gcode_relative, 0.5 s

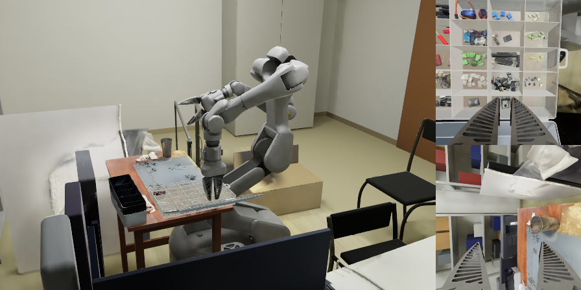R 431 -244 241, 93 1 -38, -38 -3 -93, 119. L 475 369 37, 0 0 -100, -100 -7 0, 22. Camera 949 1755 809, -32 -88 -34, -94 34 0

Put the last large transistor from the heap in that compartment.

T2 G91 G1 X-1.1 Y-69.1 Z47.0 A-0.3 B0.1 C-7.7 S22.2
